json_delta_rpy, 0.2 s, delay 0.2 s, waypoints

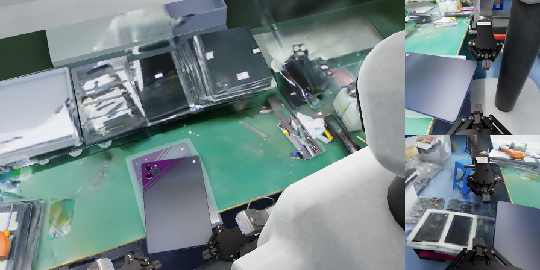R 149 164 26, 6 93 -37, 100 -5 3, 0. L 179 272 28, 0 -94 -34, -100 1 -3, 0. Camera -5 251 846, 47 -23 -85, -45 -89 0

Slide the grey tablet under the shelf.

{"right": {"position": {"x": 16.1, "y": -3.6, "z": -4.0}, "rotation": {"roll": 0.4, "pitch": 0.0, "yaw": -4.5}, "grip": 0.01}, "left": {"position": {"x": 19.7, "y": -5.4, "z": -6.0}, "rotation": {"roll": 0.0, "pitch": -0.2, "yaw": 1.3}}}
